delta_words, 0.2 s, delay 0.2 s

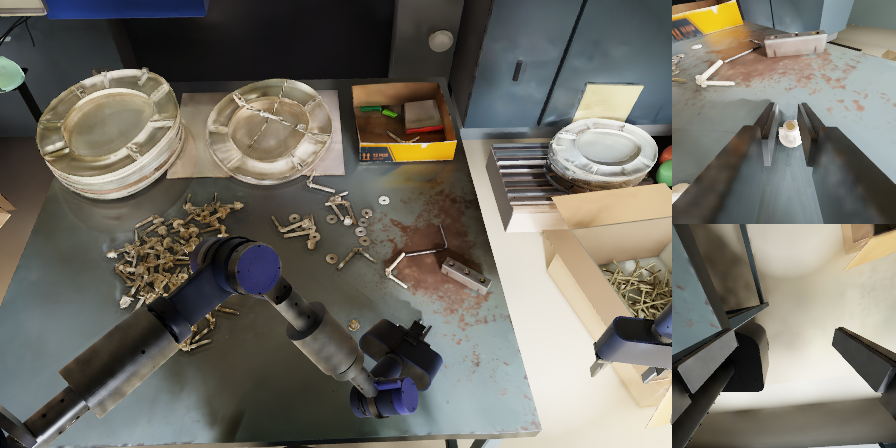R 549 968 420, -1 100 1, 99 1 -13, 90. L 194 1059 568, 48 50 72, 81 8 -59, 18. Camera 1086, 0 77 63, 100 0 0

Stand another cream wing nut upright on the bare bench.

R right 0 tipaway 0 L down 2 tipaway 0 close 3
